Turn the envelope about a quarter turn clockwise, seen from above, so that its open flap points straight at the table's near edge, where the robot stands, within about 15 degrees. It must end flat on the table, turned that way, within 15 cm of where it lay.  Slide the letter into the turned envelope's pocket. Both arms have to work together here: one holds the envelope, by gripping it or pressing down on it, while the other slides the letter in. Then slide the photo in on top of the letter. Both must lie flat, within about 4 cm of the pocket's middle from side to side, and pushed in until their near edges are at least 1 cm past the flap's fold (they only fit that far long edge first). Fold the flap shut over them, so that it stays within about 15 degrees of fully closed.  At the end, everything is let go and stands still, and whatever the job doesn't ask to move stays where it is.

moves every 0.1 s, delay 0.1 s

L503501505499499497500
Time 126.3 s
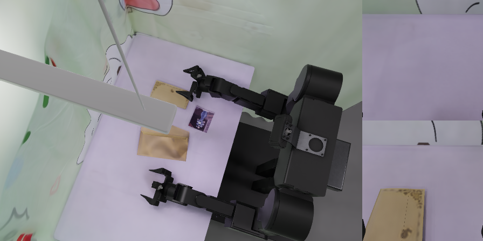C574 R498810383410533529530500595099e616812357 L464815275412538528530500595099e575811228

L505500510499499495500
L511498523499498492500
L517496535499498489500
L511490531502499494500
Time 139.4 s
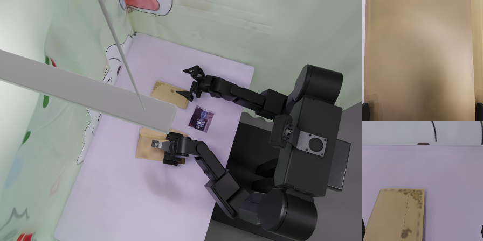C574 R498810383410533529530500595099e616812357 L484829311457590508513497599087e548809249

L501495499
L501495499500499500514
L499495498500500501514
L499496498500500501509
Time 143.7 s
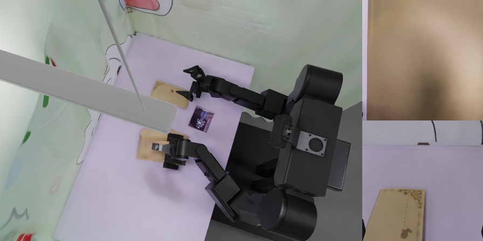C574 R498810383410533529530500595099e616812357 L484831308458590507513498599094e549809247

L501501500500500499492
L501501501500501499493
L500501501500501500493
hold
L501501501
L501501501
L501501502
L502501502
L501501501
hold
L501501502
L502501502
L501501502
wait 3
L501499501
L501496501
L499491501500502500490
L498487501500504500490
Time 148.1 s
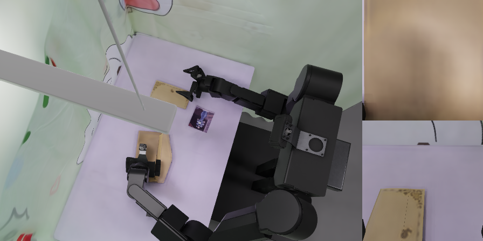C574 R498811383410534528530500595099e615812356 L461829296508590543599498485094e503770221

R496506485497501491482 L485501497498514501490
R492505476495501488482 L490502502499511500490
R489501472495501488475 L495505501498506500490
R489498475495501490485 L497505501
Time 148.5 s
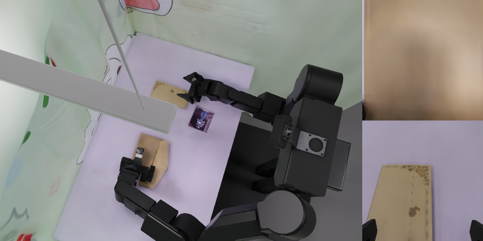C574 R498817377420553529533499594072e611812353 L458830295515590540595497470094e498764226

R491497480496500494492 L499504502
R492498485498501495487e485500503 L500505502e495492503
R494500487498501494487e487499507 L500504502e495491503
R493500487499498495493 L501503499498502501490
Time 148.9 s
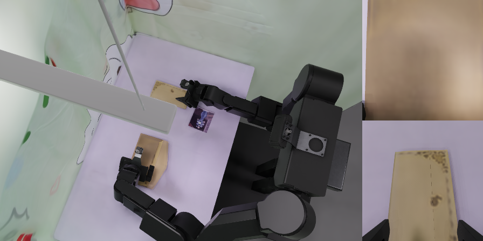C574 R496817369427563526534502594049e605813350 L457831296515590541595498470094e496763227

R496501494500500495500 L500503498
R497504494499501495500 L499502499
R495503494e493499509 L499502498
R495503492499500497495e492499509 L499502497498501501514
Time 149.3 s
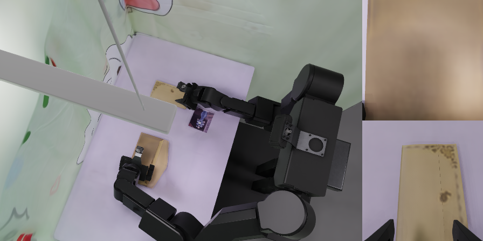C574 R495818368431567527537501593049e602813351 L457831297515590542595498470094e496762228

R496504490499498495495 L499502497498501501507
R497504496499500496500 L499502497497501501506e496492500
R497503498 L499502498497501501500e496492500
R497502499e497499506 L501503498
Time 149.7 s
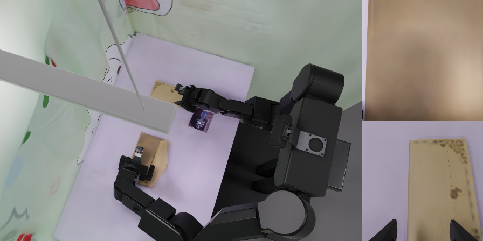C574 R495819366433570525536501593044e600812352 L457831297515590541595498469099e495761228

R498502499e497499507
R497501499 L499500498
R499502502
R499501502
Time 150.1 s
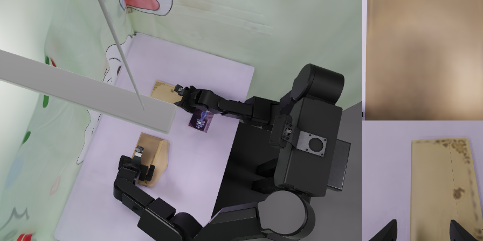C574 R494819365433570525536501593044e600812353 L457831297515590541595498469099e495760228

hold
hold
hold
hold
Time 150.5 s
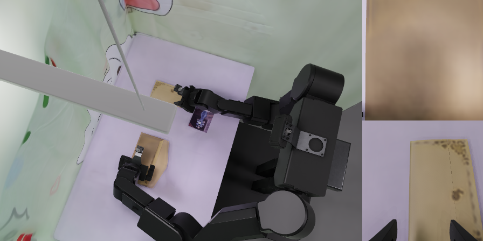C574 R494819365434570525536500593044e599812354 L457831296515590540595498468099e495760228

hold
R496504501 L500499500
R491508502 L499498501
R482515505500499499500 L499493501
R476520507e482496512 L499489500
R478522509e483496513 L499484501502499500500
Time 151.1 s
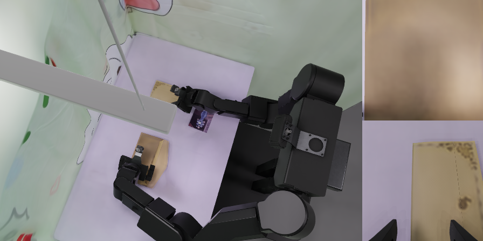C574 R488823366433571524535502594044e596812355 L457831296516591538595497469099e495760228

R484522507 L497479501503499501500
R493520502 L493480497505494502500
R498516499 L490481497507490502500
R500510498 L488485493509487502500e508501475
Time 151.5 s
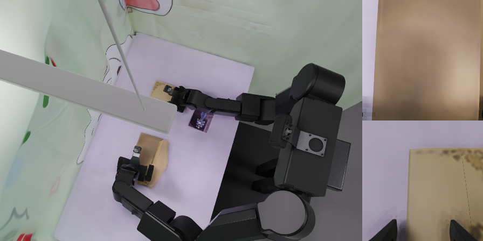C574 R484830369434571525535500594044e592811358 L454825295511590542598499478099e496760223

R501507497 L490493490509484500500e512505474
R502507497500499500478e502499505 L493496488508486500494
R502506497499499499478e502499506 L494494492508488500494
R503506499500499498467 L496492496506493500474
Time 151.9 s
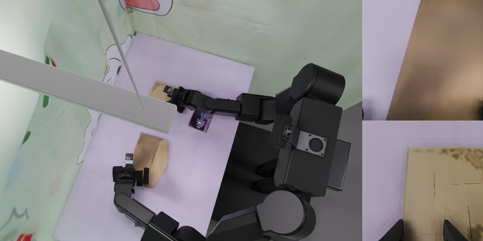C574 R483830368432570524534501594021e591810359 L450825289501586551600499500093e499761216

R503506500500500499480 L497491499504497501478
R504507501500501498492 L497492500504499501464
R503504500500500499493 L499493499504500501477
R502503499500500499493 L498496496502500501464
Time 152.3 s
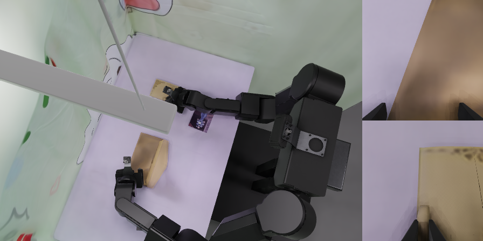C574 R482830368433570524534501594008e591810360 L449825289500585553600499502044e500761214

R502503500500500499493 L497497495502500501478
R502503500 L497500496502500501477
R502503500 L497503497501499500490
R502503500 L497506497501499500494
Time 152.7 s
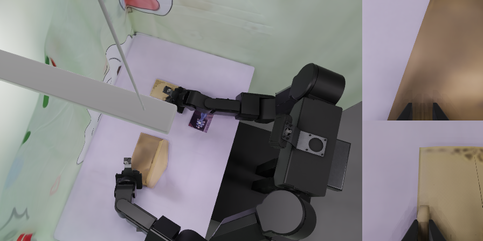C574 R482830368433570524534500594008e591810360 L449826287499585553600500502010e500761214

R502503500e501499506 L499507500
R502503500e501499506 L500507501
R502502500 L501505501
R501502500 L501504503
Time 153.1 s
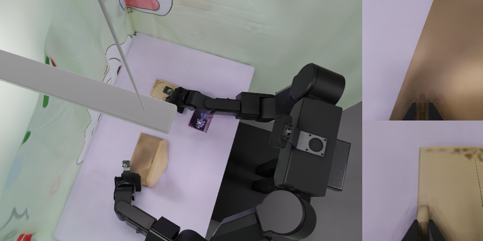C574 R483831368432570524534500594008e591810361 L447828285498585553600501503010e501762214

R501502500 L502505505
R501502500 L502505505
R501502500 L503506505
R501502500 L503507505
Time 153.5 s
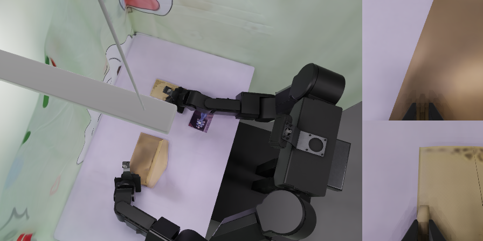C574 R483831368433570524534500594008e591810361 L447828285498584555600501503010e501762214

R501502500 L503506506
R501502500 L503506505
R501502500 L504506505
R501502500 L504506505
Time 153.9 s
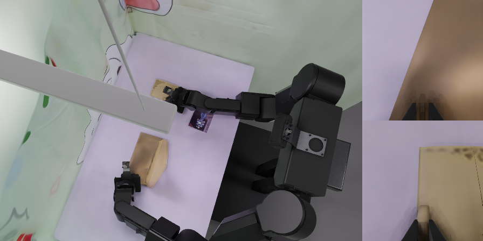C574 R483831368433570524534500594008e591810361 L447828285497584555600501503010e500762214

R501502500 L504506505
R501502500 L504506505
R501502500 L504506505
R501502500 L504506505
R501502500 L504506505
R501502500 L504506505
R501502500 L504506505
R501502500 L504506505
R501502500 L504506505
R501499500 L504506505
R501496500 L504506505
R501487500 L504506505
R500479500 L504506505
R497463499 L504506505
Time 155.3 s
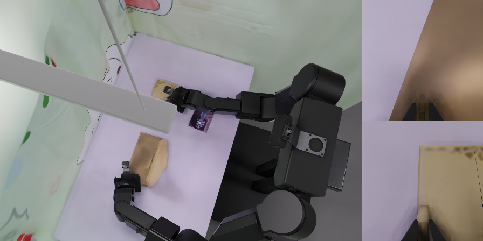C574 R485830368436573523534500594008e591810361 L447828285497584555600501503010e500762214

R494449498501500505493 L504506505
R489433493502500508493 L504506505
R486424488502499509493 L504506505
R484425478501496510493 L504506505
